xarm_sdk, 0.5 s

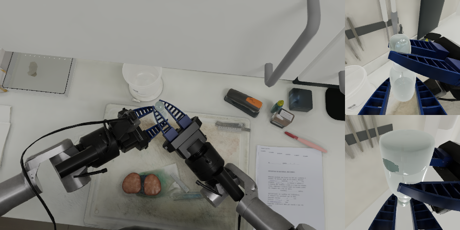R 411 41 253, 59 70 39, -77 64 1, 20. L 407 45 181, 62 -74 -27, -76 -65 1, 41. Camera 161 -22 986, 30 3 -95, 12 -99 0
right.set_servo_cartesian([411.3, 41.2, 253.0, 1.3, 67.0, 51.2])
right.set_gripper_position(170)
left.set_servo_cartesian([407.4, 45.5, 181.3, 178.5, -74.3, -48.2])
left.set_gripper_position(344)

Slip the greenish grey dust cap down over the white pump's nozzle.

right.set_servo_cartesian([410.9, 41.4, 251.8, 0.7, 67.4, 50.6])
right.set_gripper_position(351)
left.set_servo_cartesian([407.4, 45.5, 181.2, 178.3, -74.3, -48.1])
left.set_gripper_position(252)
